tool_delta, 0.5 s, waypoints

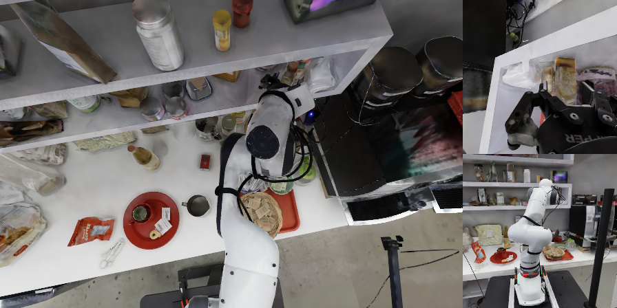R 174 663 406, 33 55 77, -92 0 39, 64. Camera 1209, 1 97 25, 100 -1 0

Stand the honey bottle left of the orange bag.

R499499499500500500460
